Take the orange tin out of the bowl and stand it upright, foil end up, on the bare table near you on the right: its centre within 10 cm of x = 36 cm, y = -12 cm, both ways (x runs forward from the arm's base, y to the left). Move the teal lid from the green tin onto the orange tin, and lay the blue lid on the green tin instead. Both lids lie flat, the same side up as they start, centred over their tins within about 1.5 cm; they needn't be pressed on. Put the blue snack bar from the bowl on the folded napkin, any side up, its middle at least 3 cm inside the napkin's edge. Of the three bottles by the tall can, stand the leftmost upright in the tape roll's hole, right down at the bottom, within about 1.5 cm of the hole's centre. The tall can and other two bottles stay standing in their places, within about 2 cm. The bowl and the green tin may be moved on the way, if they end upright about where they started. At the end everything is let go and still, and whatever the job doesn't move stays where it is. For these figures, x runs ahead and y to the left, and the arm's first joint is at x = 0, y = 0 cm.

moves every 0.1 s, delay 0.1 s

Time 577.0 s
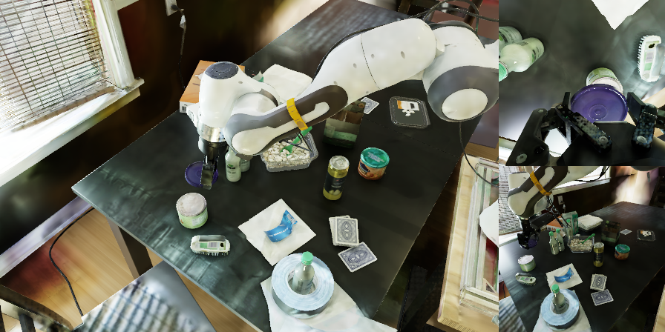C547 R473702427485599502488500401085e596601407

R482516487
R484514488
R485512489
R487510489
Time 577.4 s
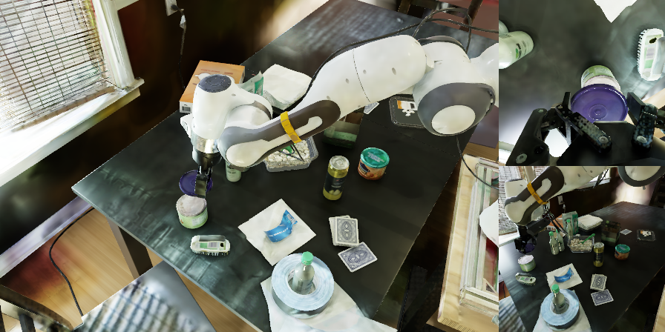C547 R469708424485599502488500401085e593609406

R489508490
R490507490
R491507491
R491507491
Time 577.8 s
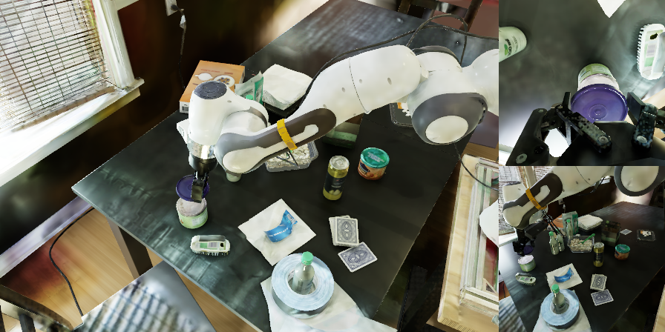C547 R467710423485599502488500401085e592613406

R493505492
R494503493
R496501494
R497500494
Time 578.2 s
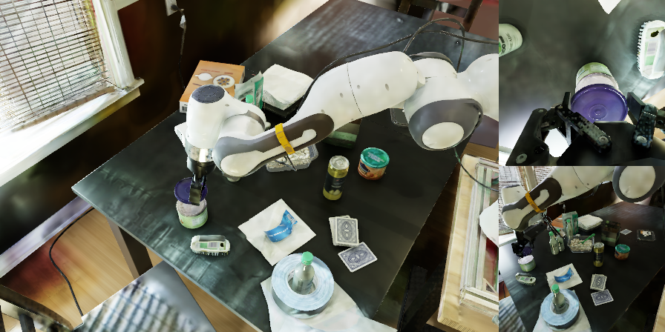C547 R466712422485599502488500401085e591616406

R497499494
R498499494
R498500495
R499501497
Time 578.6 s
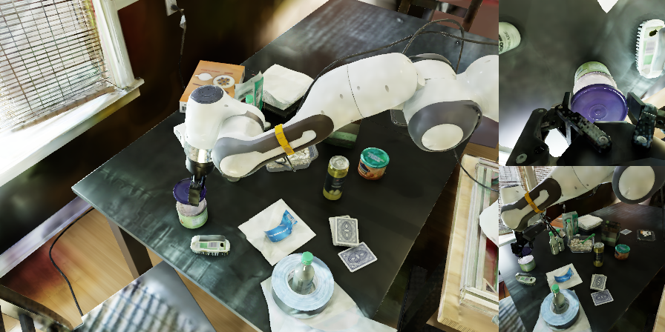C547 R465712421485599502488500401085e591617405

hold
hold
R500500502
R500499502
